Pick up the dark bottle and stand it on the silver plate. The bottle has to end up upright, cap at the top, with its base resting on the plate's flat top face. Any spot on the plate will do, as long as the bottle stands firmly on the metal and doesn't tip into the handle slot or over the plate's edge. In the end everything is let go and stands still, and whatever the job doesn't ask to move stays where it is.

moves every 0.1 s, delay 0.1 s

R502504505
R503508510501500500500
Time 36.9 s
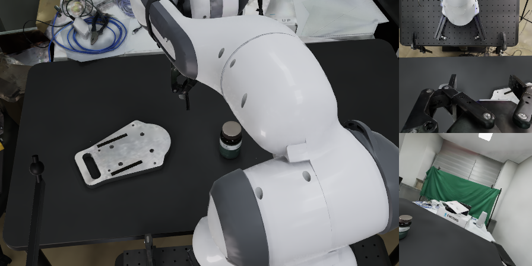C554 R506688402508595469401506492088e528611308

R507519523504500501500
R512528535506500501500
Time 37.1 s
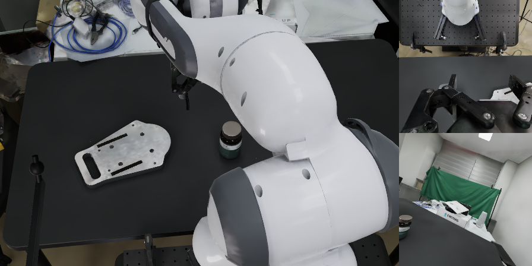C554 R506690404508595470400506492088e528611309

R519542548507500502500
R523551557507499502500
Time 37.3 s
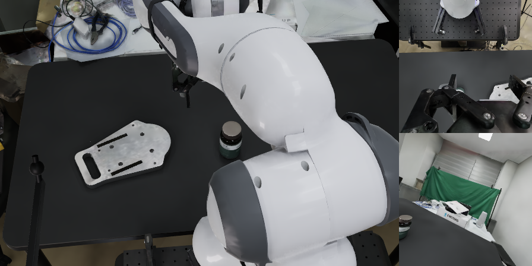C554 R507694410507596474400505493088e528610312

R525560562508499502500
R525564564509498502500
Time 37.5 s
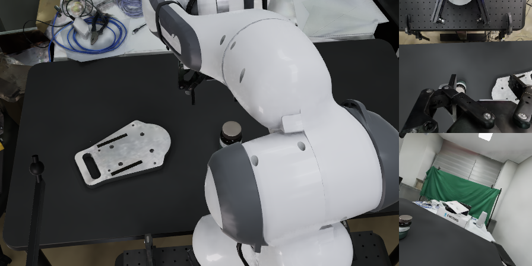C554 R510702419505598479400504494088e528609318

R524568562509498502500
R523569559510498503500
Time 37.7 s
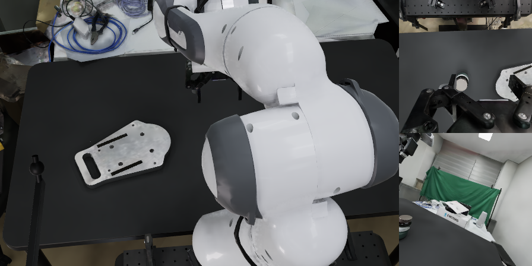C554 R513712428504599484400503494088e527608326

R521572554510498502500
R520575550509498502500
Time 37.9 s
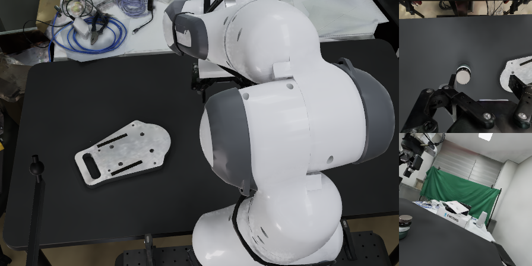C554 R516723436502599489400501494088e527608334

R517574541508498502500
R515573534507498501500
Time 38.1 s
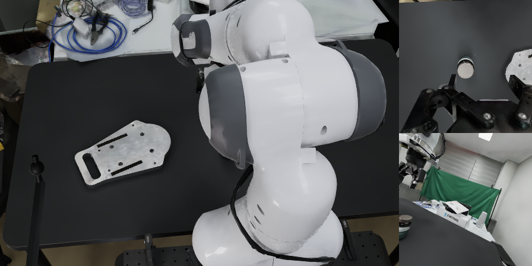C554 R518734443501600494400500494088e527609343

R512563525506498501500
R509555517505498501500
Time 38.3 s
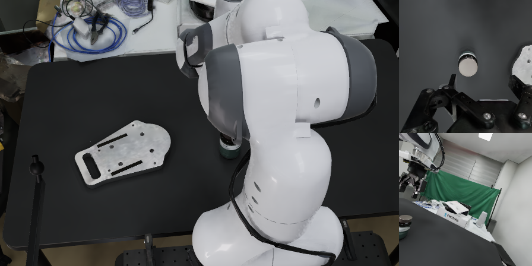C554 R519745447500600497400500494088e526610352

R507539511503498500500
R505527507
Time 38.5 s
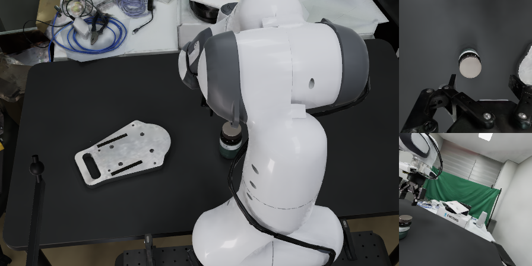C554 R520752448500600498400500493088e526612358

R504513505
R504504505
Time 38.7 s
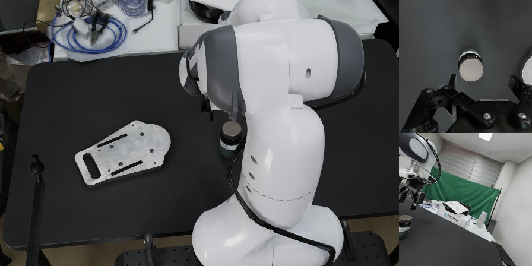C554 R520756448500600498400500494088e526613361

R505499505
R505498505
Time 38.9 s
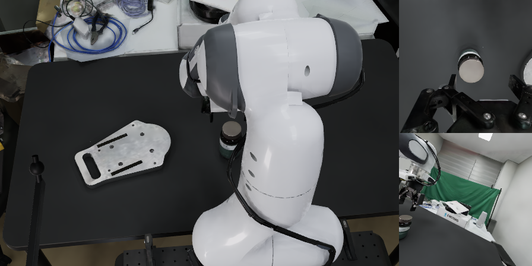C554 R520756448500600498400500494088e526613362

R505498504
R504498504
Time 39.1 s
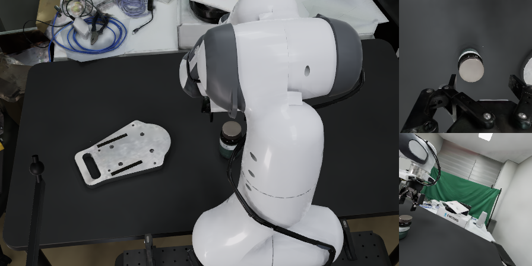C554 R520756449500600499400500493088e526613362

R504498502
R502499502
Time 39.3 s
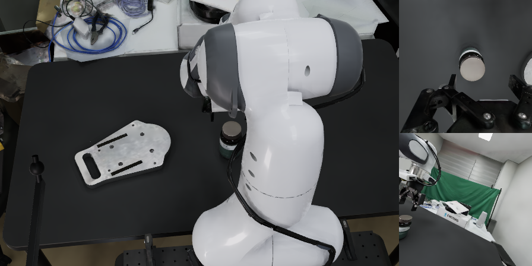C554 R521756449500600499400500492088e526613362

R501499501
hold
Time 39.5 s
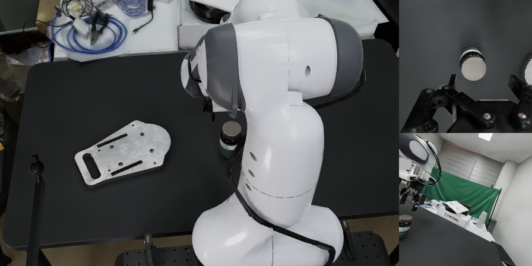C554 R521756449500600499400500492088e526613362

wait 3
R502505500
R505510500
R507524501
R508537501
